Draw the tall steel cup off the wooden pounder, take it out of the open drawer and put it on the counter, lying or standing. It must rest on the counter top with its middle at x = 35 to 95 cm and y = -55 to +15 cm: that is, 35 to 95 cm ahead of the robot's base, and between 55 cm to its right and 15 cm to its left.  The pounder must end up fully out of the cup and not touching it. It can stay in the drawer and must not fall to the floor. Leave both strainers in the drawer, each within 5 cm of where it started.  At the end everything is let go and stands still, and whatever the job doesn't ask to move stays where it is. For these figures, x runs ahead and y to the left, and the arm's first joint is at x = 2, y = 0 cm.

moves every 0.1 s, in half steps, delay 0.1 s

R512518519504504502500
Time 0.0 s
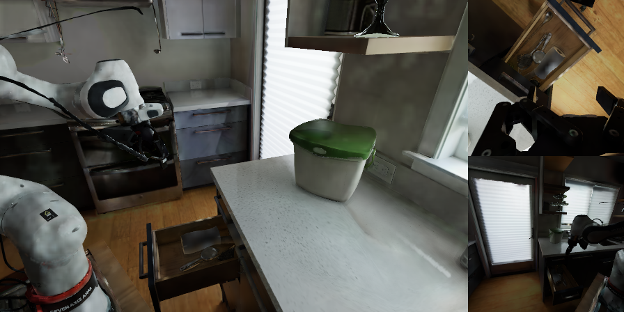C527 R434604433519598507415513552088e371512324

R524536539508508505500
R547578569513516507500
R568614589517524514500
R579648592519532516500
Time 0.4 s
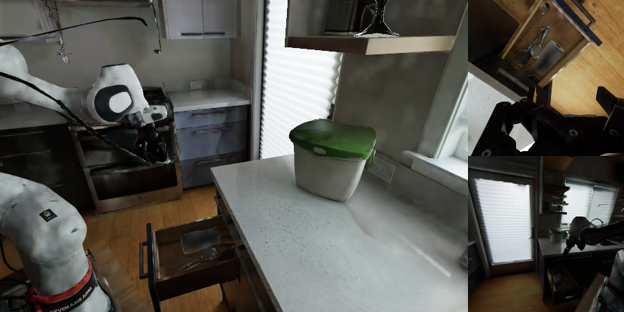C527 R438610440518598512417508556088e377509332

R584666589518536520500
R581678576520540520500
R576680568520540518500
R571682551520544518500
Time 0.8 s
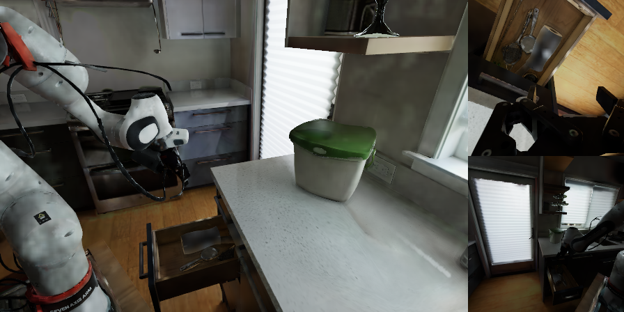C527 R449631449514597519426498567088e391504352

R568684539521544516500
R562686518519546514500
R560690502519546512500
R550678485517544510500
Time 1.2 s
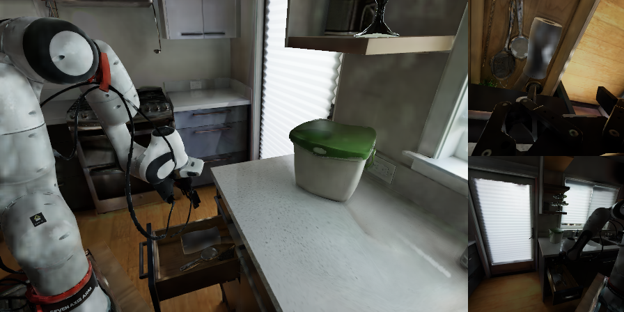C527 R457656452513596526443485581088e414509375

R538666478515540508500
R528630479512532505500
R524600480510526503500
R521560492506518503500
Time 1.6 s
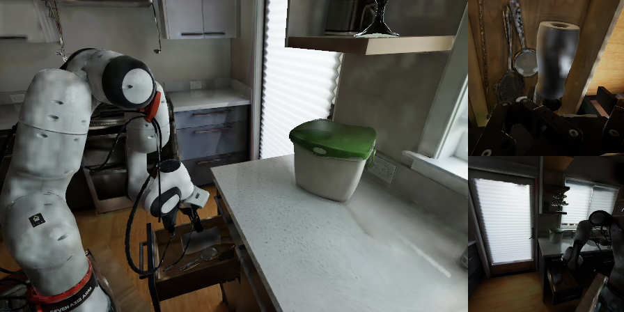C527 R462681446514594530460478589088e434524391

R518528500504512500500
R516508506504508500500
R515496508502506498500
R512494505
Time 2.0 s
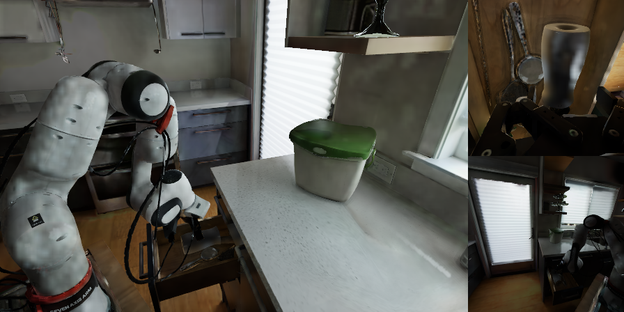C527 R462685446515594531463476590088e439529394

R510496503
R508496501
R506498499
hold
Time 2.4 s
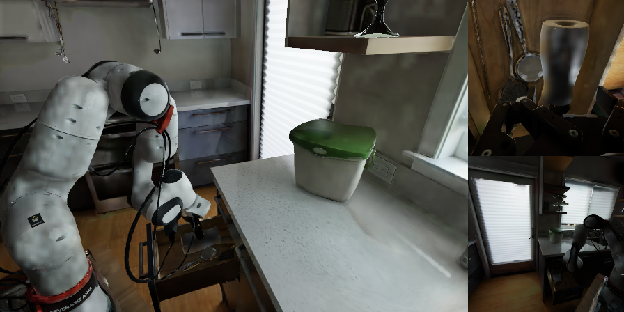C527 R464685446516594531465476590088e439529394

hold
hold
hold
hold
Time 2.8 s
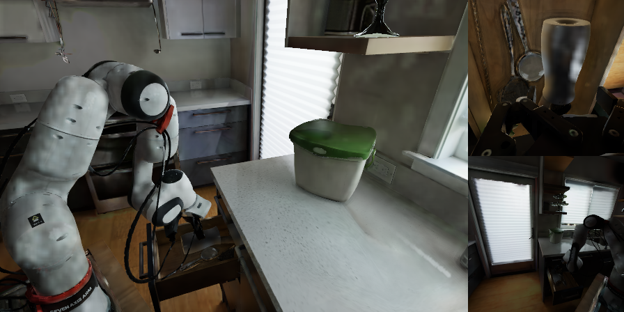C527 R464685446516594531465476591088e438529394

hold
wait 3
R501518508
R504538517
R508562525
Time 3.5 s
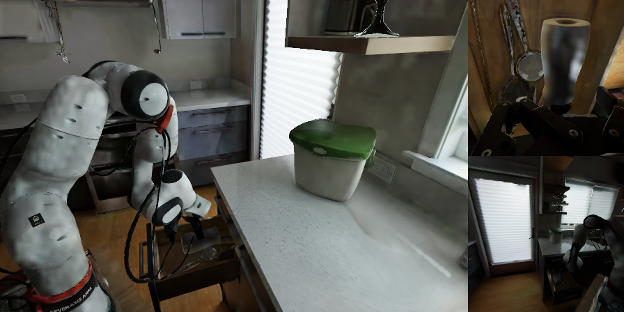C527 R464685446516594531465476591088e439531396

R511580529
R510570523
R512572523
R512566521
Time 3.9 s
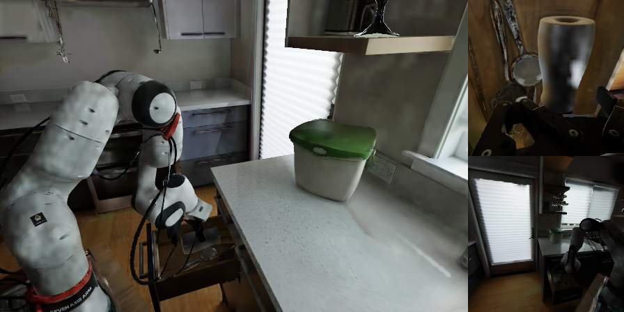C527 R465693450516594531465476591088e441537400

R512562519
R509550515
R507544513
R507538511
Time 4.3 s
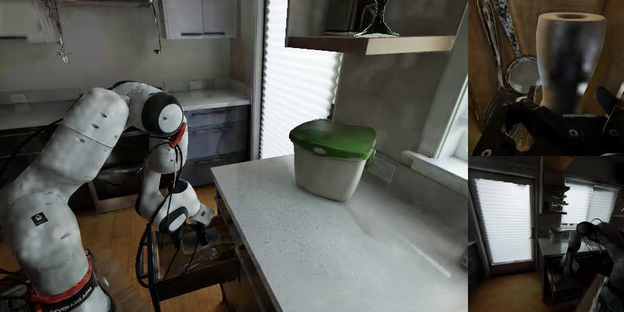C527 R466700452516594531466476591088e444543403

R505536511
R505534511
R505534509
R505532509
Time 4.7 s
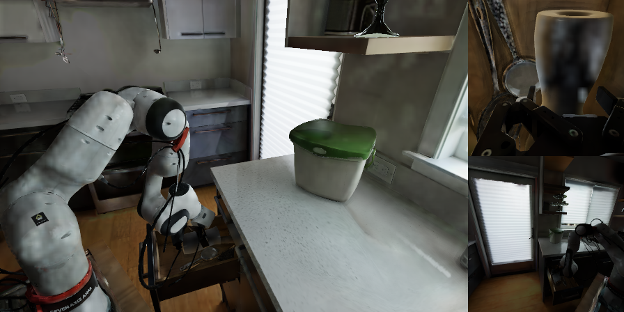C527 R467703453516594531466476591088e445547405

R505532507
R504526504
R502522502
R502516502
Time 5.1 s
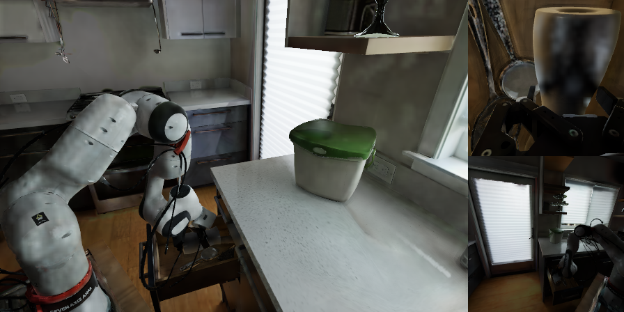C527 R467705454516594531466476591088e445549406

R500514500
R500512500
R500512498
R500510498
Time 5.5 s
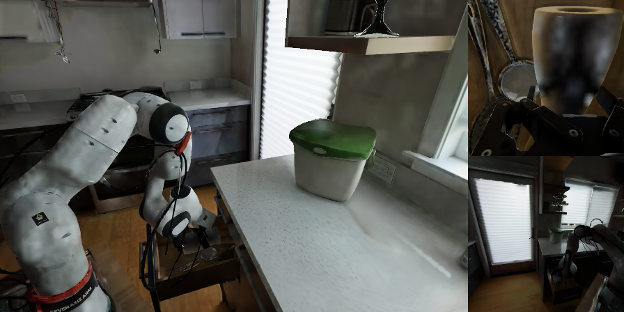C527 R467706454516594531466476591088e446550406

R500508498
R502504500
hold
hold
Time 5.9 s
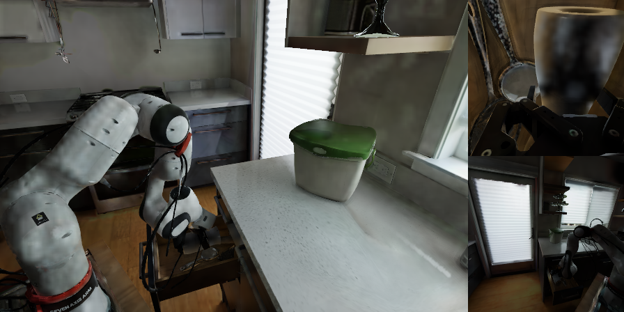C527 R467706454516594531465476591088e446550406

hold
hold
hold
R498504498500500502460
